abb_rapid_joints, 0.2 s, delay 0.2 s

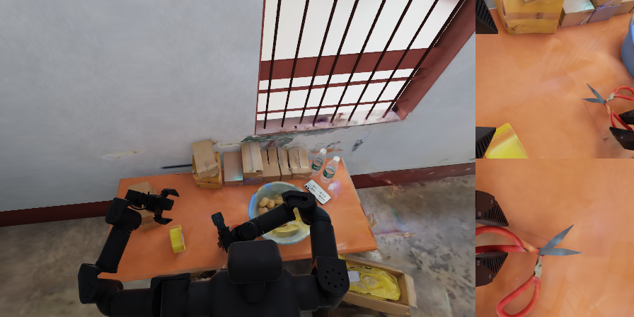R joints -79 -15 107 -116 -141 0 -76, 285 86 61, 22 9 -97, 38 -93 0, 36. L joints -13 69 -4 -108 -1 -3 -81, 430 322 188, 24 -39 -89, -88 30 -36, 108. Camera -80 41 1336, 56 -3 -83, -7 -100 -1
T_ROB_R: MoveAbsJ [-78.8,-14.5,107.2,-116.4,-140.8,-0.4,-75.7], vmax, fine, tool0;
T_ROB_R: g_MoveTo 36.0;
T_ROB_L: MoveAbsJ [-13.0,69.1,-3.9,-107.6,-1.3,-2.7,-81.4], vmax, fine, tool0;
T_ROB_L: g_MoveTo 107.8;

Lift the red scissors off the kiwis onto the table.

T_ROB_R: MoveAbsJ [-76.8,-12.8,110.0,-113.2,-138.7,-1.9,-73.9], vmax, fine, tool0;
T_ROB_R: g_MoveTo 25.7;
T_ROB_L: MoveAbsJ [-16.9,67.7,-8.6,-109.3,-4.5,-3.8,-83.0], vmax, fine, tool0;
